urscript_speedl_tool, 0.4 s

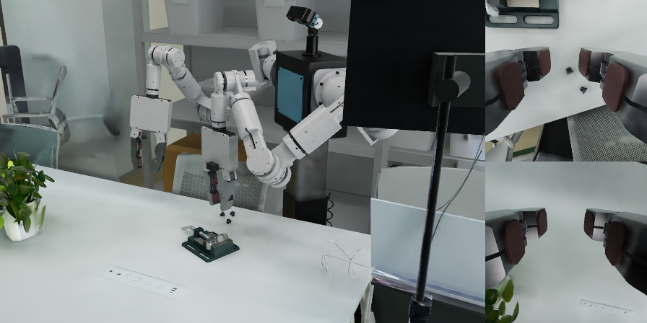R -378 736 1942, -11 99 -10, 95 8 -29, 67. L -81 793 1717, 0 100 0, -63 0 78, 52. Camera 885, 0 34 94, 100 0 0

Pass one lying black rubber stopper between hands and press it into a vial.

speedl(in_tool([-0.108, 0.162, 0.006, -0.93, -0.41, 1.35]), a=5) # right
rq_move(127) # right
speedl(in_tool([-0.148, 0.139, 0.069, 0.01, 0.00, -0.02]), a=5) # left
rq_move(126) # left
